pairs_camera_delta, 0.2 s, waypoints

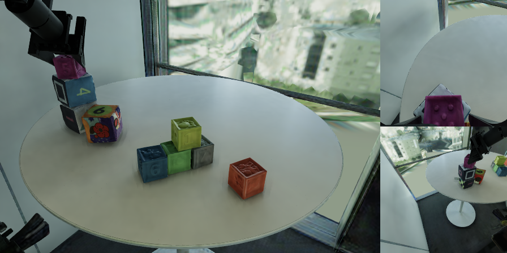R -317 -164 650, 2 16 99, 100 5 -3, 74. Camera 374, 2 -87 -49

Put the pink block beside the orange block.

position x=+0 y=-3 z=+5 rotation rx=+1.4 ry=+0.1 rz=-0.4 grip=+1
